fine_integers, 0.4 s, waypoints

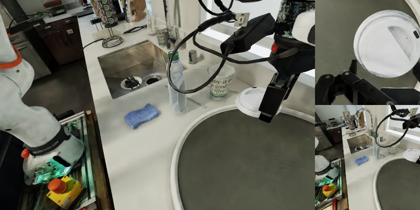R 579 -345 130, 0 -1 -100, 93 37 0, 86. Camera 283 -482 415, 20 71 -67, 89 -41 -18
57935,-34451,13024,17658,25940,-100,8611

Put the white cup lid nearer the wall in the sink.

60571,-17886,16333,14279,28039,-67,5978
